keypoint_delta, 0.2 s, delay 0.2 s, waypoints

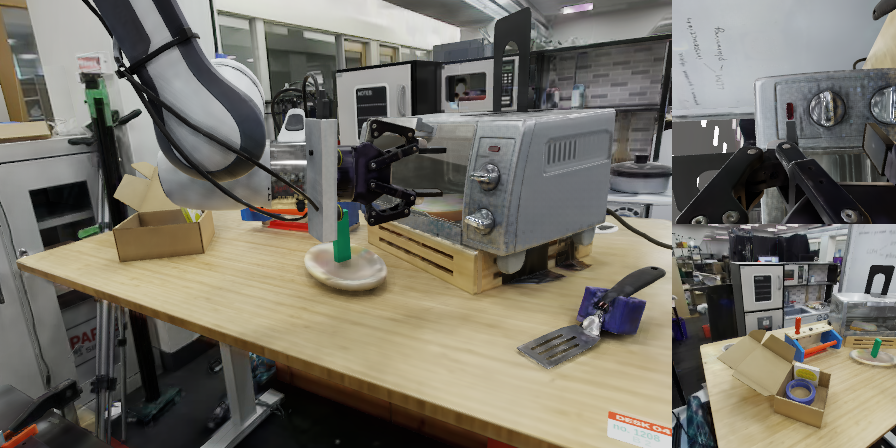R 127 104 561, 99 8 13, -8 100 1, 50. Camera 296, -2 29 96, 100 7 0

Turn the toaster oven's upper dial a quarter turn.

R505518483493479521503489515
